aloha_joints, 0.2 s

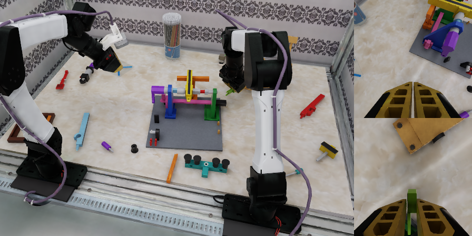R joints 18 124 98 -51 11 53, 454 -187 56, 27 -11 -96, -59 -80 -8, 11. L joints -2 81 65 -46 32 45, 327 194 178, 35 -54 -76, -83 -55 1, 0. Camera -433 -181 755, 69 17 -70, 23 -97 -1
[-0.027, 1.421, 1.133, -0.797, 0.560, 0.778, 0.00, 0.308, 2.161, 1.713, -0.882, 0.184, 0.930, 0.12]

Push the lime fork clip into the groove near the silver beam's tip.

[-0.094, 1.470, 1.064, -0.693, 0.676, 0.868, 0.00, 0.335, 2.080, 1.715, -0.922, 0.138, 0.774, 0.00]
